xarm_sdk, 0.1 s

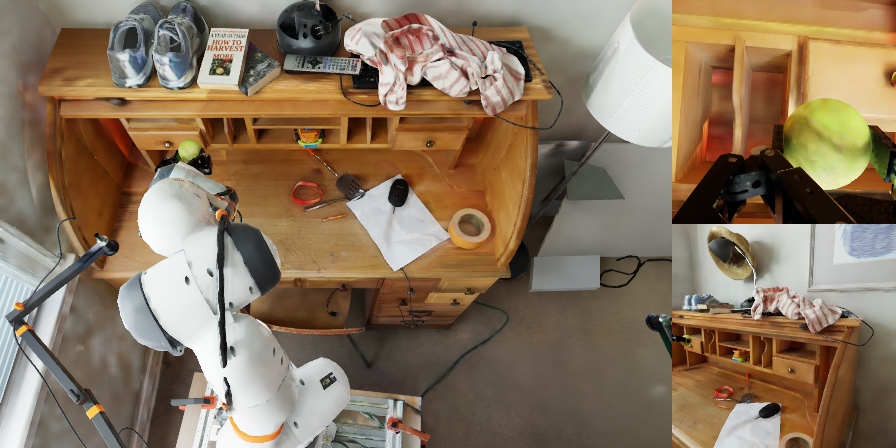R 625 374 257, 91 14 -39, -17 98 -5, 63. Camera -31 -91 1218, 45 5 -89, 11 -99 0
arm.set_servo_cartesian([624.9, 374.0, 256.6, -172.6, 67.1, -163.2])
arm.set_gripper_position(598)

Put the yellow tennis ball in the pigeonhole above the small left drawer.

arm.set_servo_cartesian([643.7, 417.6, 275.2, -173.7, 75.3, -161.2])
arm.set_gripper_position(215)
